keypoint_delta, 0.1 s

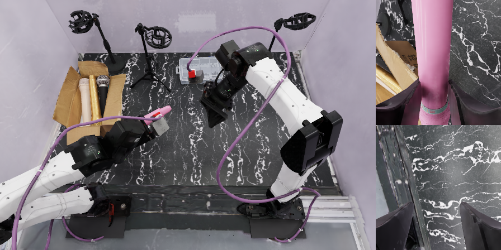R 67 619 376, -58 79 -17, 21 35 91, 59. L -189 648 358, 18 57 80, 46 67 -58, 33. Camera 834, -1 87 49, 100 2 0

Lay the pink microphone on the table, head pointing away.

R463504497503493484502503491 L523528489487465528526504488
